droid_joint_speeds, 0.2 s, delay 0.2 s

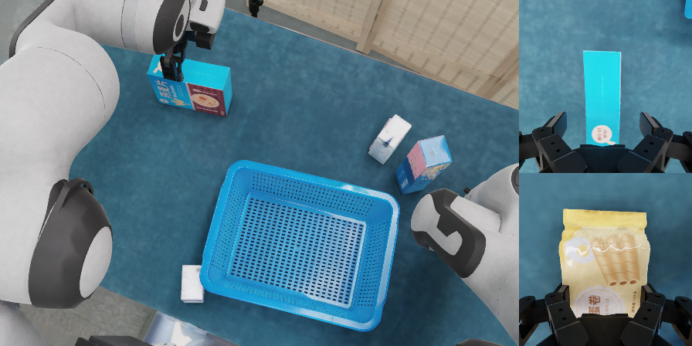R joints -5 26 0 -128 0 154 64, 543 -295 33, 0 0 -100, -92 40 0, 68. L joints 3 20 5 -106 -2 126 46, 625 331 192, -1 0 -100, -99 -14 1, 85. Camera 194 2 1090, 28 11 -95, 37 -93 0

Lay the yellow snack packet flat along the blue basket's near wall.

[0.00, -0.47, 0.00, 0.13, 0.00, -0.60, 0.00, 0.53, 0.00, 0.00, 0.00, 0.00, 0.00, 0.00, 0.00, 0.00]
